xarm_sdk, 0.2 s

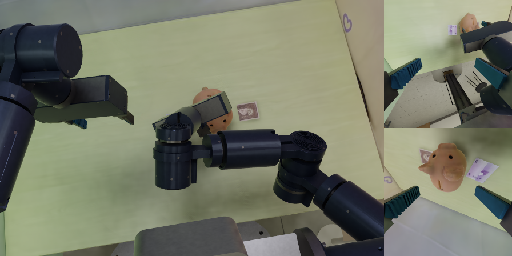R 409 -85 143, 41 -26 -88, -14 93 -34, 92. L 343 118 360, -4 -25 -97, -14 -96 26, 91. Camera 70 -3 1178, 27 -5 -96, -16 -99 0
right.set_servo_cartesian([409.3, -84.9, 143.4, -158.7, 19.8, -163.8])
right.set_gripper_position(850)
left.set_servo_cartesian([342.8, 117.8, 360.5, 165.1, 0.1, -8.5])
left.set_gripper_position(845)

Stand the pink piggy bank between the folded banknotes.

finish()
